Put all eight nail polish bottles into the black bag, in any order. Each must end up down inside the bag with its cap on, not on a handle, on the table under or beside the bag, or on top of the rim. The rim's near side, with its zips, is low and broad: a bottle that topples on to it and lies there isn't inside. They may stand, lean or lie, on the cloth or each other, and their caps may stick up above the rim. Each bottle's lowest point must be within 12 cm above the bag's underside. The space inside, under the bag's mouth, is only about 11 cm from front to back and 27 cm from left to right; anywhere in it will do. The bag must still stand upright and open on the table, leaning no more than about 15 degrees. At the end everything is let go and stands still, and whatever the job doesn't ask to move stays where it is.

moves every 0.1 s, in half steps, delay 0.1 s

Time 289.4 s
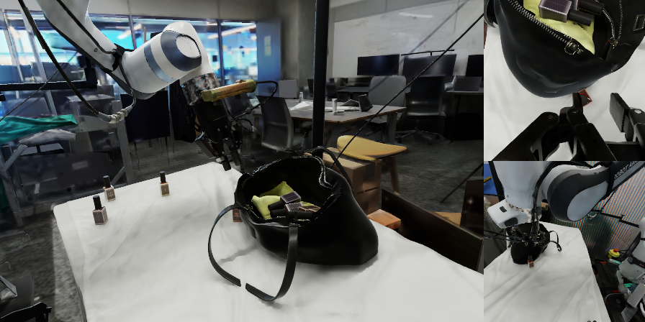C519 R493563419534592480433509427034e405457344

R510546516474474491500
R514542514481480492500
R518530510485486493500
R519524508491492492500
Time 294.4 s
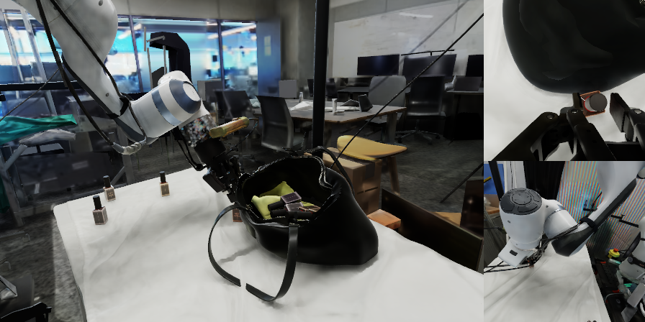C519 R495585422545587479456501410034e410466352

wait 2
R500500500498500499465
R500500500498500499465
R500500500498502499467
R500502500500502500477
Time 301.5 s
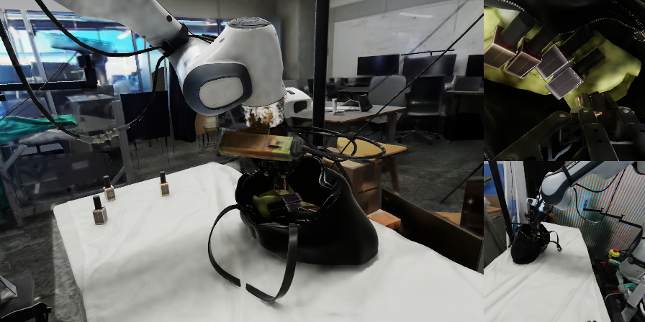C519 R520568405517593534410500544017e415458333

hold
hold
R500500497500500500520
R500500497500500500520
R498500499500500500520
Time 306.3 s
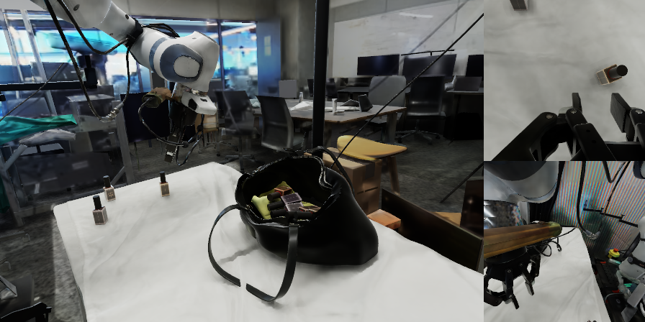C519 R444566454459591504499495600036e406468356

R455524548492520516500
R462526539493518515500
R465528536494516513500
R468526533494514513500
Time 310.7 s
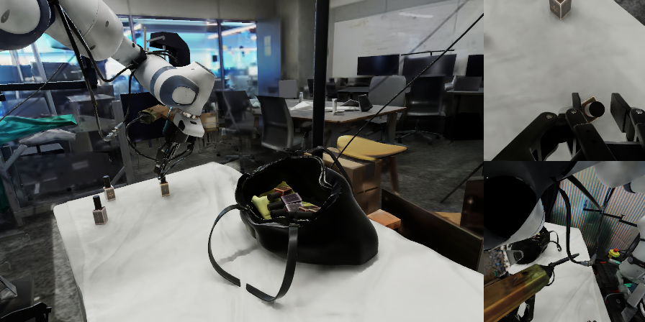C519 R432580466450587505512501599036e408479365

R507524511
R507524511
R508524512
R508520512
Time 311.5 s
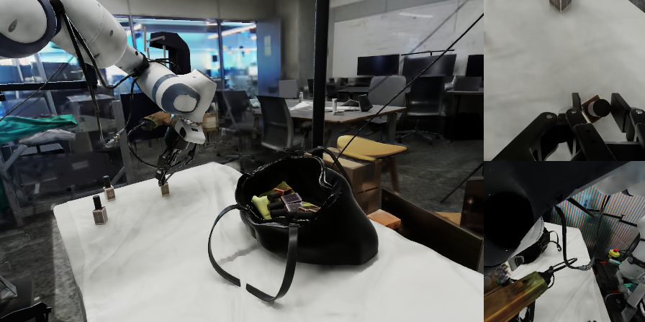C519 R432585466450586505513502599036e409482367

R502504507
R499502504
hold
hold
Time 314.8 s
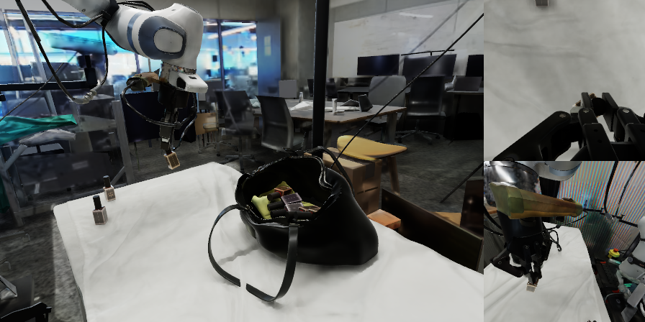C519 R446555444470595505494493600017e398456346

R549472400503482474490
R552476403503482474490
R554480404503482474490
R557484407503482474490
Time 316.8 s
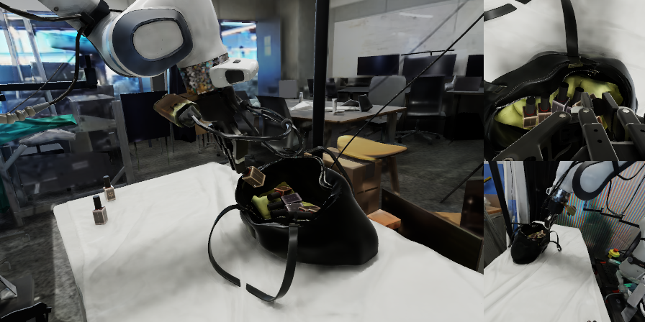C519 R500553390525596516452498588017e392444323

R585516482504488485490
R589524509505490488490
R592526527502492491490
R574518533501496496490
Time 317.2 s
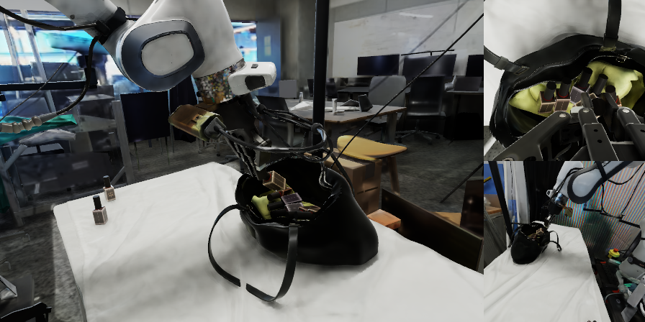C519 R510556386530593519447500585017e397446324

R566520536
R557518534
R553518531
R548516527
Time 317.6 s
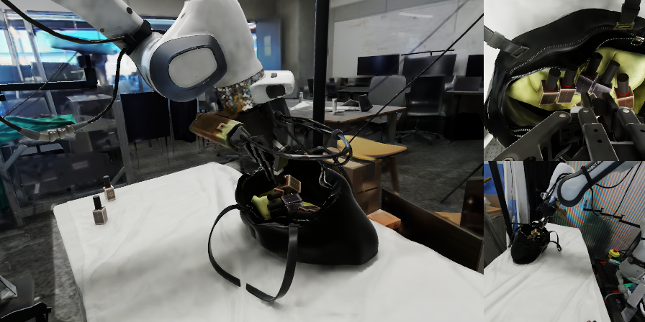C519 R518560390531593519447501585017e404450329

R539516522
R530514520
R524512518
R521510515
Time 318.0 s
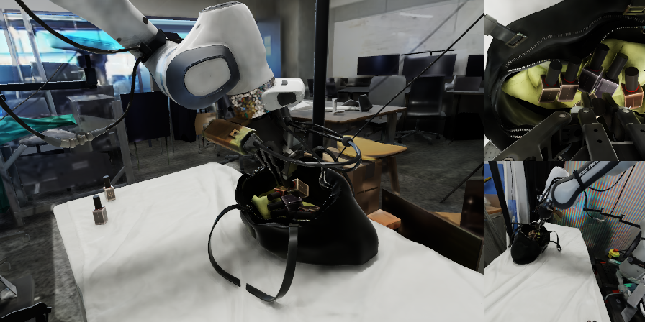C519 R523563392531593519447501585017e408453332

R521508515
R520508514
R518506513
R514502511
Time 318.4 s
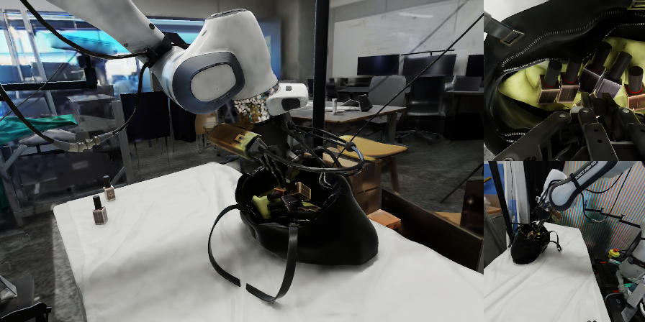C519 R524565393531593519447501585017e410455334

R512498510
R511494509
R509492508
R509492508
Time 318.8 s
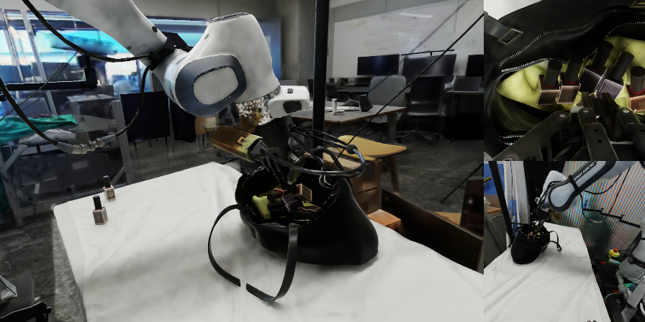C519 R525566393531593518447501585017e411456334

R508494506
R505496504
hold
hold
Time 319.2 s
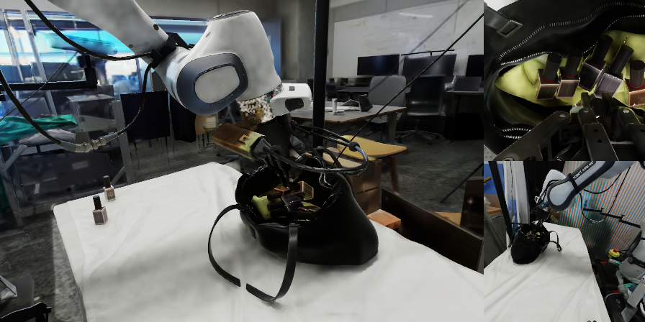C519 R526565394531593520446500584017e411456334

hold
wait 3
R500500500500500500520
R500500500500500500520
R500500500500500500520
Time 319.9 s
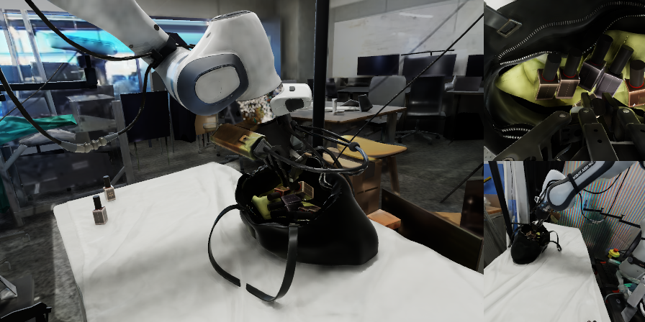C519 R526565394531593520446500584021e411456334

R500500500500500500512
hold
hold
hold
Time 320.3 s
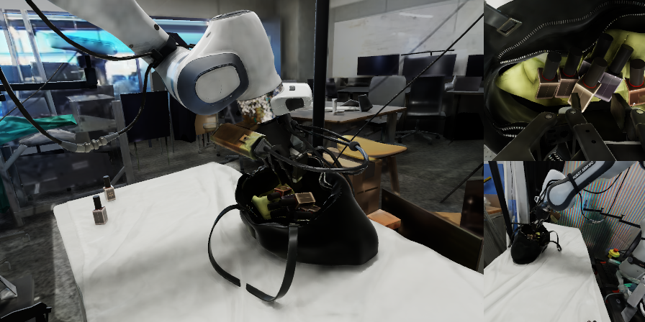C519 R526565394531593520446500584037e411456334

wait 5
R489476494
R479448488
R454416483
R427390478497500503500
R400402480494502508500
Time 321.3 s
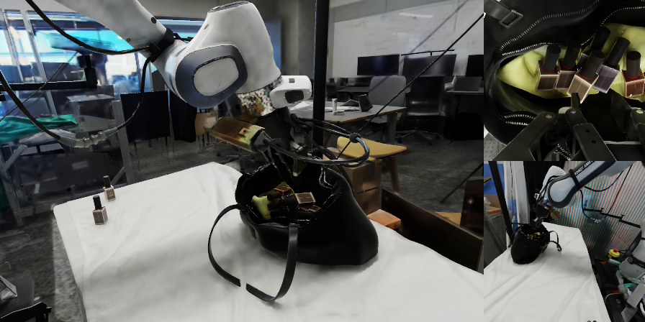C519 R526560395532592521446500584037e409454333

R381422484493504512500
R373460491490504515500
R373490496489506517500
R378512500486506517500
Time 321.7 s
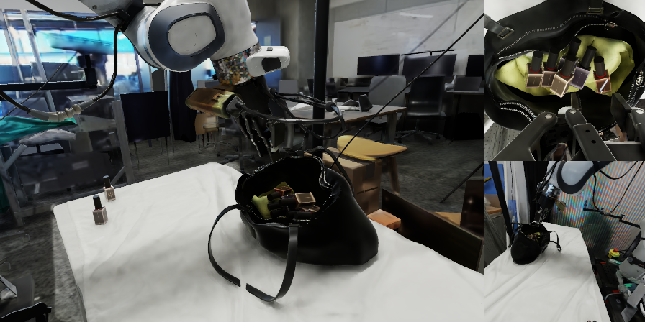C519 R513549396528594520445498584037e399448327

R384522502486508517500
R388524506486508517500
R390522507486508517500
R391518506485508518500
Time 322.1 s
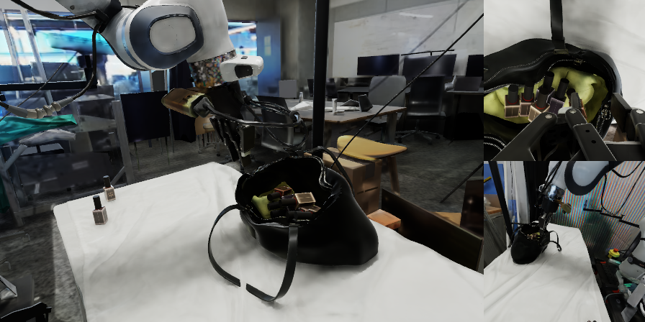C519 R498553399520597515446498584037e395446326

R392516504485508518500
R394512506485508518500
R395512504485508518500
R395510504483508520500
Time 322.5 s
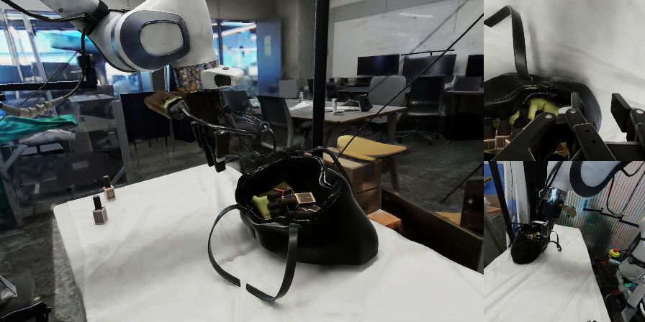C519 R484557403510599510448497585037e393445327

R395510504483508520500
R396510507483508520500
R396508510483510520500
R395506511483510520500
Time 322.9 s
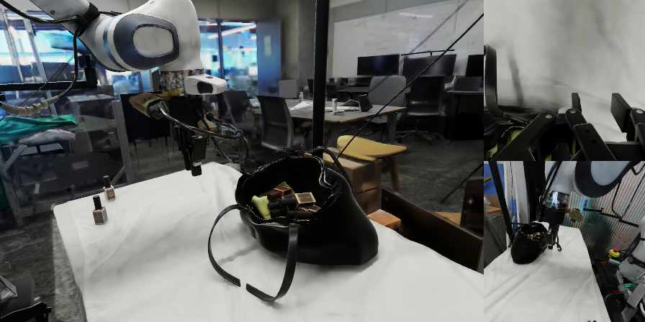C519 R472560406501600504449497586037e391445328

R396506515485510521500
R398504517485510521500
R401504516485510521500
R404504519483510520500
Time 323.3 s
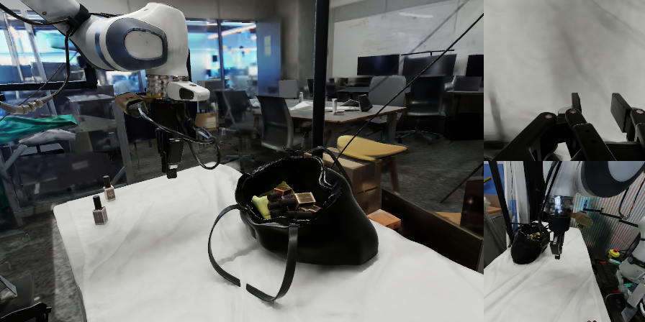C519 R455562410489599497451497587037e390445330

R405506520483510520500
R406508523483510520500
R407508524483510520500
R408508523483510520500
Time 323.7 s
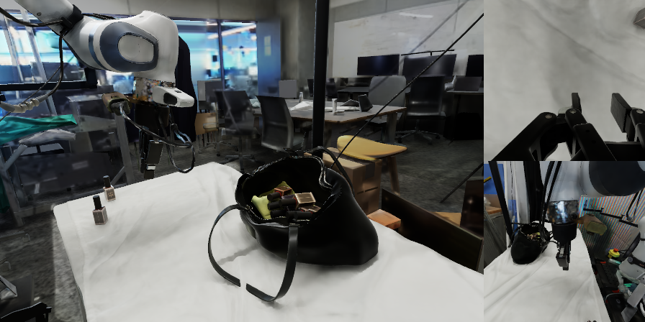C519 R440563413479597492453496588037e389446332

R408506523483510520500
R408506523482510519500
R408504523483510517500
R407504524482510516500
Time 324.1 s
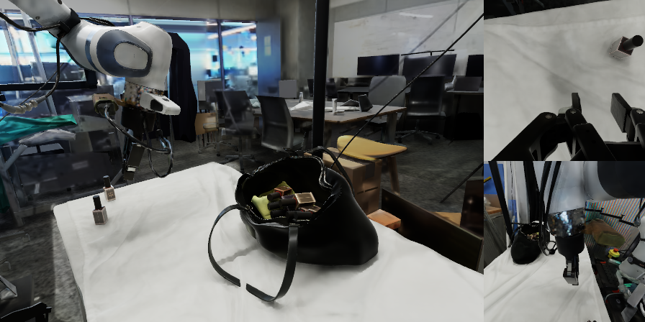C519 R426565418468594488455496589037e389447335

R407504524483510514500
R408508523483508514500
R414512519484508513500
R439510511487508510500
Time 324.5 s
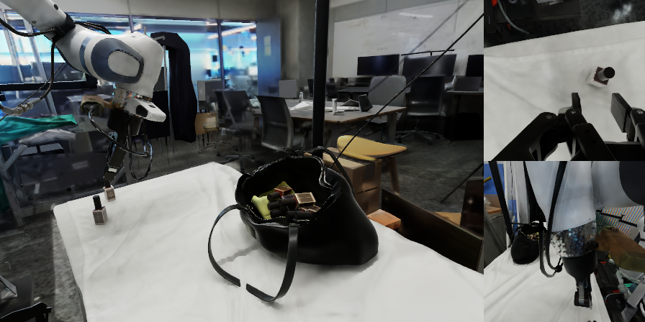C519 R412567422461591484456496590037e389448338

R450518508486508507500
R459522505488506505500
R463524503488506505500
R468524504489506504500
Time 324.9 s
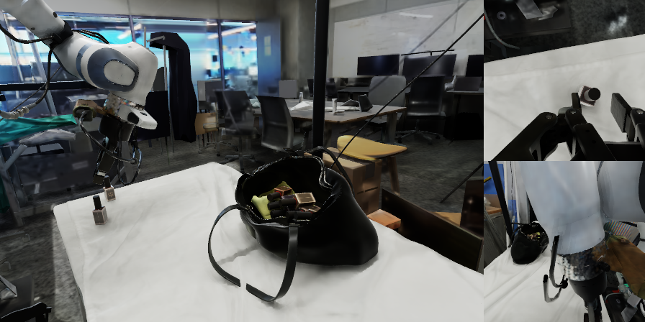C519 R404570424456588482457497590037e389450341

R476524504490506502500
R485522503492506501500
R492520504493506499500
R495520503494506498500
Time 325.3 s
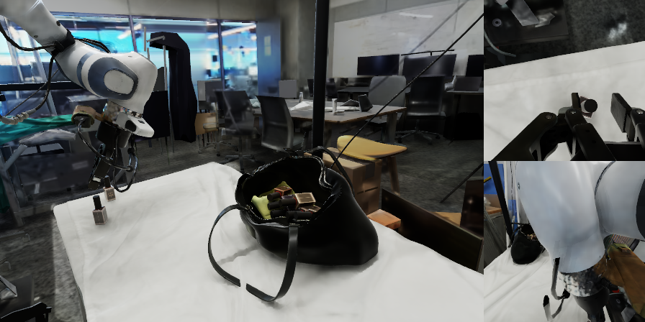C519 R400574424454586481457497590037e390451344

R495520503495506496500
R495520503495506496500
R494516501495506496500
R496510499494506495500
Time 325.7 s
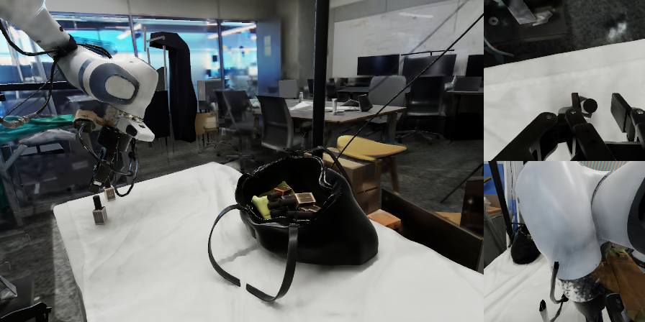C519 R400576425453586481458497591037e391452345

R496506499494504495500
R497502497494504495500
R497500497495504496500
R498500499495506496500
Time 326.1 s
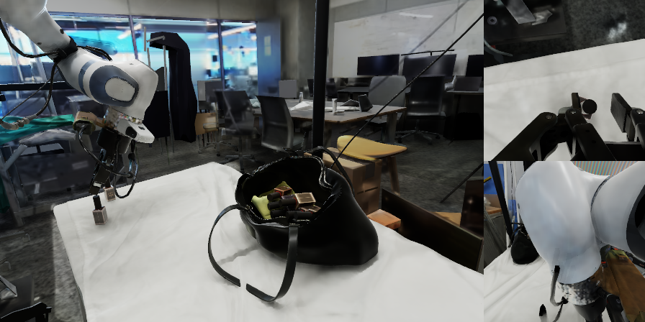C519 R400577425453586481458497591037e391453346

R500500497495504496500
R501500496495502496500
R504500495
R505500497
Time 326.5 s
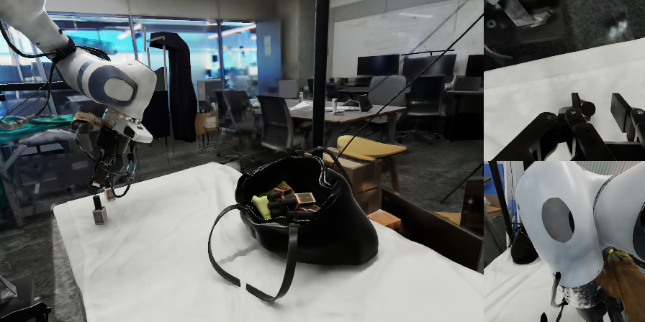C519 R399577425454586480460499592037e390453346

R507500495
R505500497
R503500497
hold
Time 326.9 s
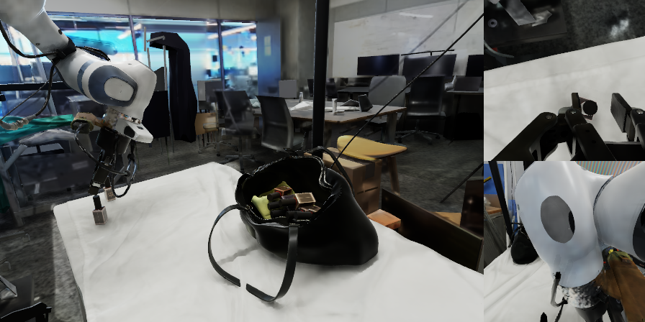C519 R399577425454587480460500592037e390453346

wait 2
R500510500
R500520500
R500528500
R502534501
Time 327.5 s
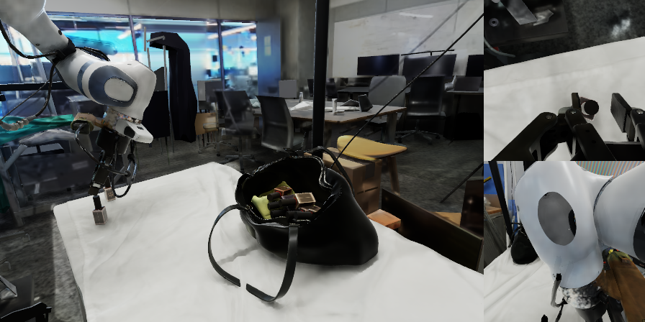C519 R399578425455587479459501591037e390453346

R502534501
R503532503
R502530504
R502528504
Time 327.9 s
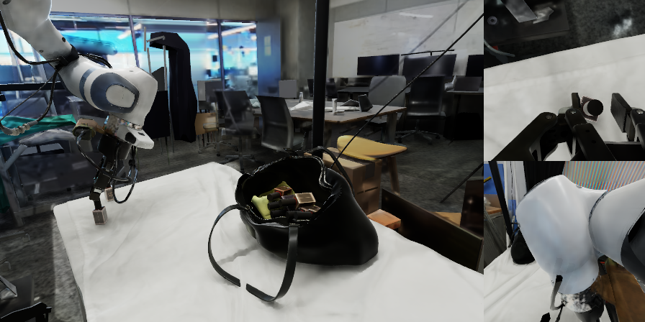C519 R400582425454586478460502592037e391454348

R502524504
R500518503
R500512503
R502508504
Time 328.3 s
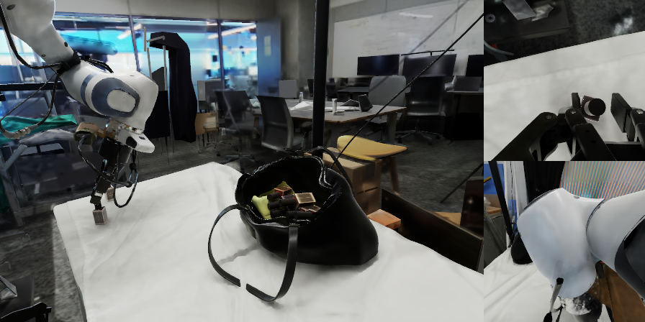C519 R400584425454586478460502592037e392455349

R502506504
R502506504
R502506501
R500506500
R500504500
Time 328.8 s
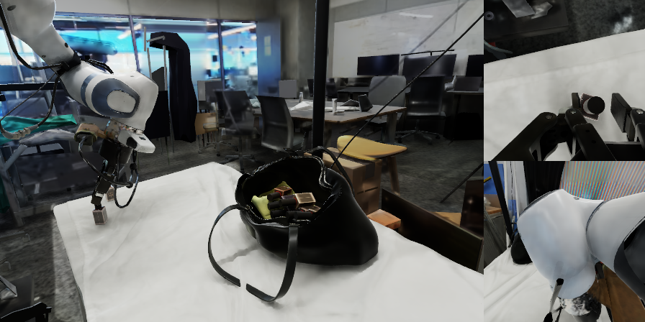C519 R400585425455587479460501592037e392455349

hold
hold
hold
R498498499502502501463
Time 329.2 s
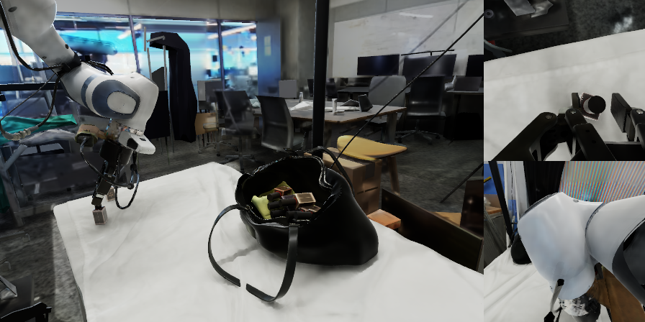C519 R400585425455587479459501591037e392455350

R498498499502502501463
R498498499502502501465
R498498499502502501475
R498498499502502501482
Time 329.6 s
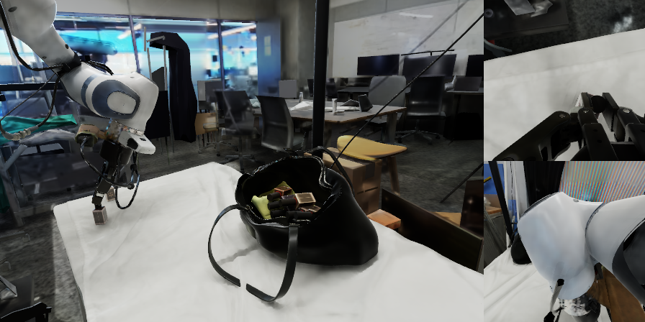C519 R400585425455587479459501591018e392455350

R498498499502502501482
R498498499502502501482
hold
hold
hold
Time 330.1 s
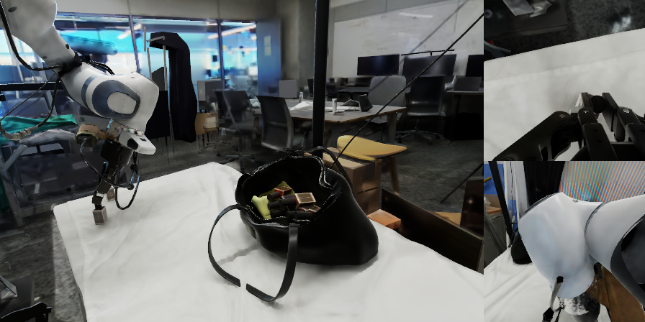C519 R400585425454587480460500591017e392455350

hold
hold
hold
R504470495
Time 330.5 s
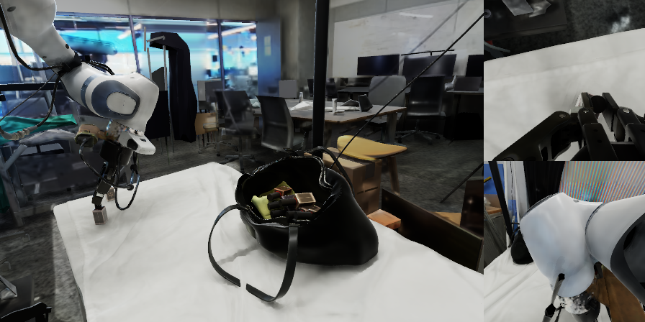C519 R400585425454587480460500592017e392455349

R509442495500500497490
R537408484502500491490
R558382470501502486490
R585372454502504478490
R601372444502504476490
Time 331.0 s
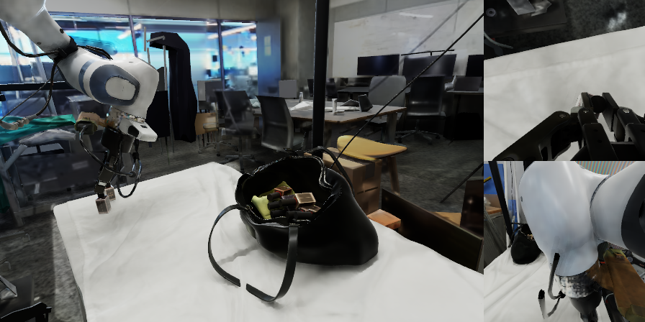C519 R405575425457589484460498592017e390451343

R598388441502506473490
R591406443500506474490
R583428447499504476490
R581442450498504477490
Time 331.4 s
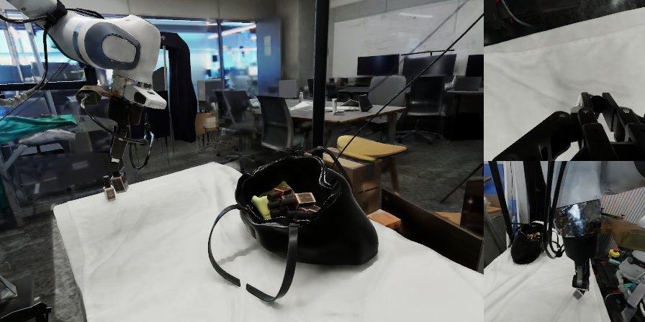C519 R420559419468594489463498593017e386445332

R582454451498504477490
R587460455499506476490
R591468456502506476490
R594472459503506474490
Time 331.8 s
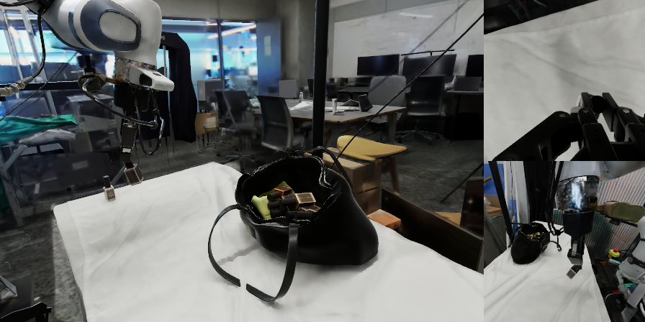C519 R432552413477597491465500594017e383443326

R597478458503504474490
R597482458503504474490
R597486458505502473490
R598490457505502473490
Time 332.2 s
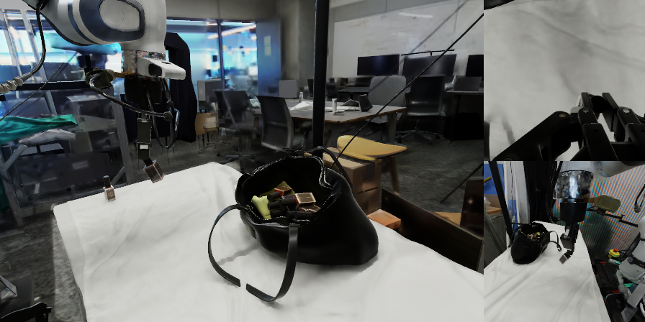C519 R445550407488599495468501595017e382442322

R598492457503502474490
R597494458503502474490
R598496460503502474490
R598498460505502475490
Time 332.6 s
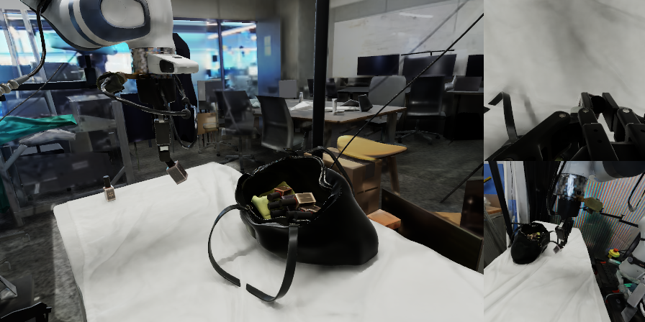C519 R459550401500600499471501596017e382441319

R598500460505502475490
R598502460505500475490
R598502460502500476490
R597502461502500476490
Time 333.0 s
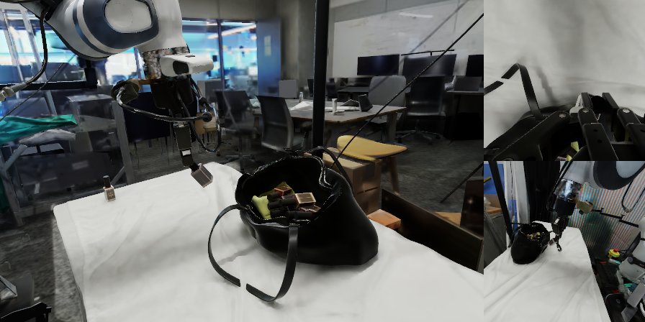C519 R473551395511599503473500596017e383441318

R599504462501502477490
R602506465502502478490
R605510467502500478490
R609512468501500480490
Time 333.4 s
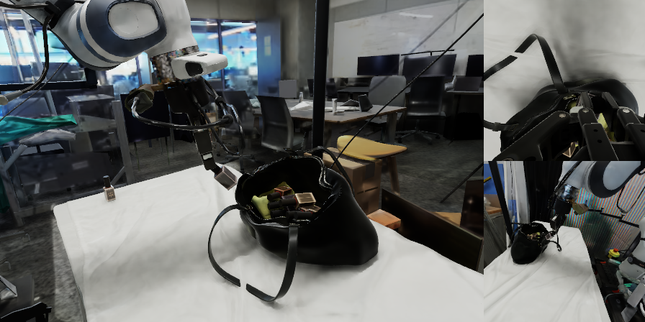C519 R485551389521598506475499597017e385441318

R610516474500500482490
R612518478500500482490
R616518492498500483490
R621520501498500483490
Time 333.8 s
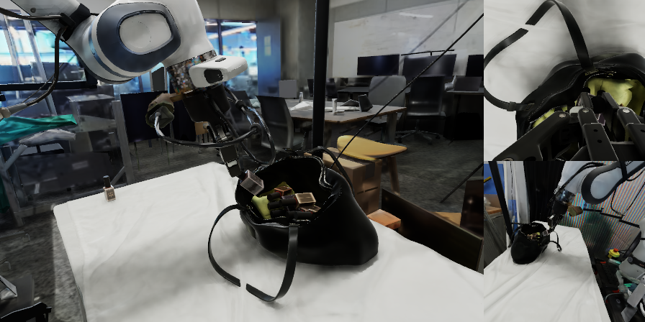C519 R497552384529595509477498597017e388442319

R622524516496498486490
R619528526496498489490
R595524527495498493490
R587526530495498496490
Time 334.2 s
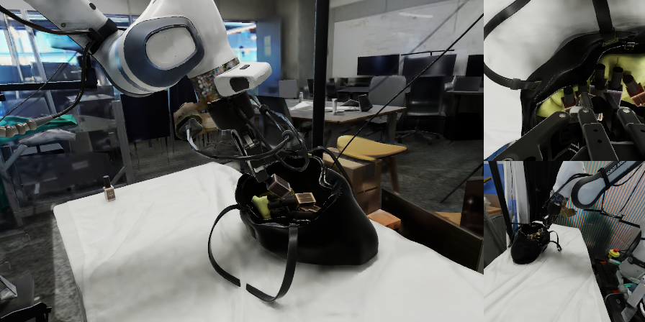C519 R510555383535593510478498597017e396445323

R577526530
R572524529
R566522526
R553516523
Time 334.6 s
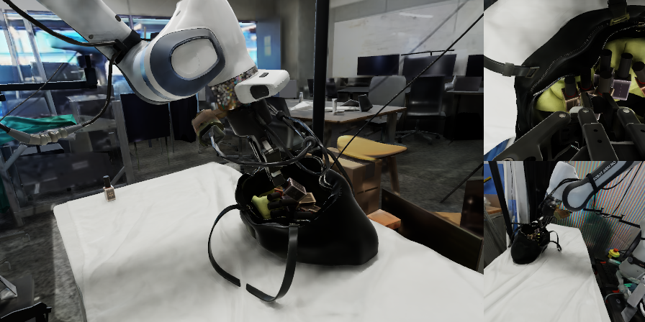C519 R518558385536593509478499598017e402449328

R545516521
R539516522
R536518519
R536518519
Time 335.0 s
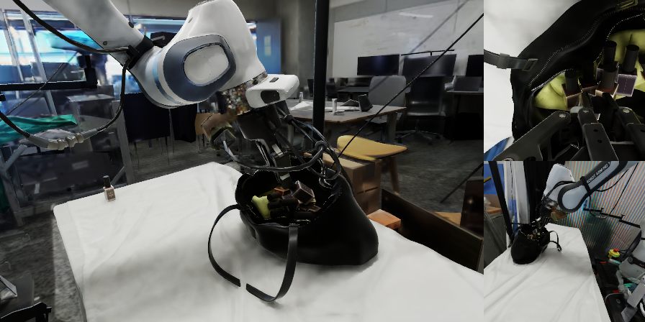C519 R522561386536593508478500598017e405451330

R536520519
R536520519
R533516520
R529512519
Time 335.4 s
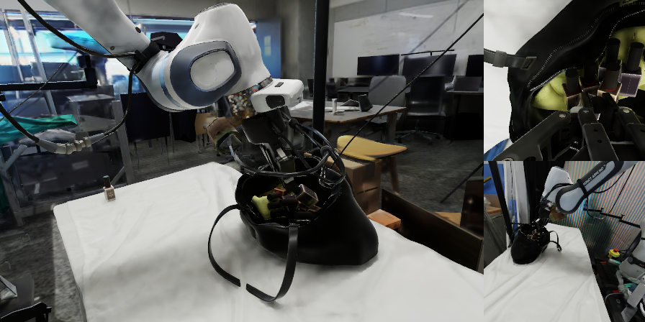C519 R525563387536593508478500598017e408453332

R524508518
R522506518
R520504517
R517506514
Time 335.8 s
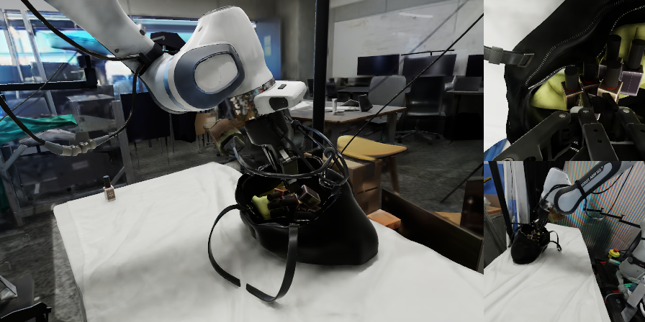C519 R526564387536593508478500598017e409454332

R512504510
R506504505
hold
R497498497
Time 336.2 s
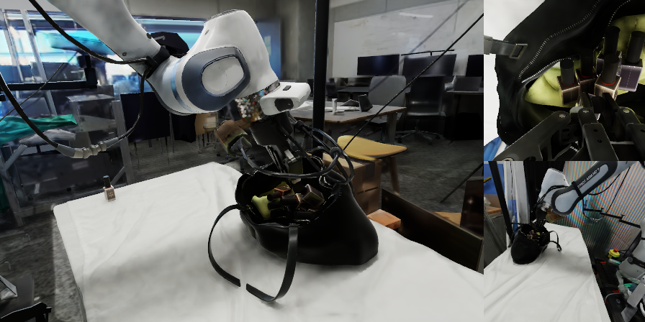C519 R528564389537593509477500597017e411456334

R493498496
R493498496
R493498496
R493498496
